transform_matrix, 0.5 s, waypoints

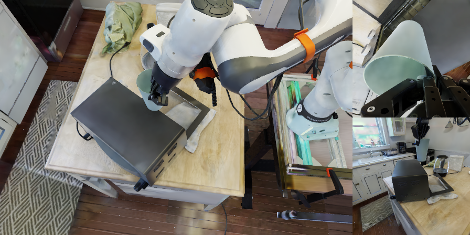R 620 166 363, 39 -2 -92, -18 98 -10, 5. Camera 515 520 931, 5 -46 -89, -100 -9 -1
matrix: -0.902 -0.179 0.392 0.620 -0.205 0.979 -0.024 0.166 -0.379 -0.102 -0.920 0.363; gripper: 0.005

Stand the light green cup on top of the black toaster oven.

matrix: -0.900 -0.199 0.388 0.644 -0.228 0.973 -0.030 0.229 -0.372 -0.116 -0.921 0.353; gripper: 0.000
